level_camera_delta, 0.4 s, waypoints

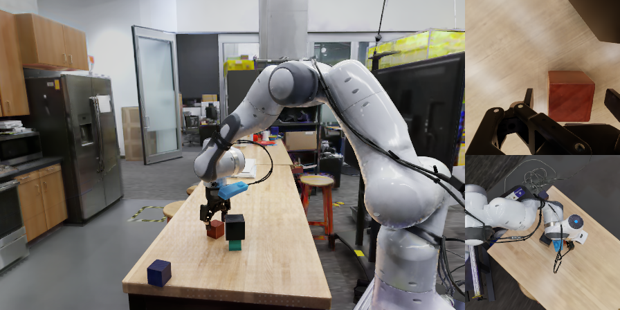R -63 489 1015, 2 100 -2, -62 0 -79, 88. Camera 529, 0 20 98, 100 0 0

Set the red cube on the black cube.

R495513503501501502457
